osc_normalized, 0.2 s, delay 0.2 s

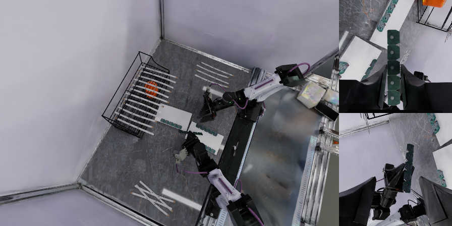R 262 -49 153, 74 61 -30, -31 -10 -95, 80. L 277 56 107, 69 -45 -56, 48 -28 83, 23. Camera 305 291 1142, 12 -28 -95, -91 -42 1

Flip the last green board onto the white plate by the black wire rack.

[-0.001, -0.002, -0.003, -0.008, 0.004, -0.001, -1.00, -0.007, -0.025, -0.013, -0.053, -0.010, -0.020, 1.00]
